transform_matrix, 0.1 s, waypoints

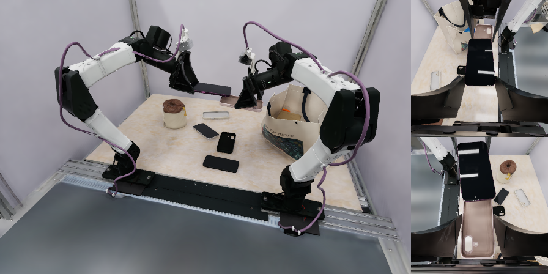R 194 -80 298, 5 89 -45, 100 -6 1, 75. L 189 84 338, 8 -93 -36, -100 -8 -2, 71. Camera -570 -147 668, 79 20 -57, 24 -97 0
right matrix: 0.019 0.998 0.053 0.194 0.446 -0.056 0.894 -0.080 0.895 0.006 -0.446 0.298; gripper: 0.075
left matrix: 0.015 -0.997 0.081 0.189 -0.360 -0.081 -0.930 0.084 0.933 -0.016 -0.359 0.338; gripper: 0.071

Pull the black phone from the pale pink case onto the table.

right matrix: 0.010 1.000 -0.004 0.203 0.443 0.000 0.896 -0.084 0.896 -0.010 -0.443 0.290; gripper: 0.060
left matrix: 0.010 -1.000 0.011 0.179 -0.352 -0.014 -0.936 0.113 0.936 0.005 -0.352 0.335; gripper: 0.057
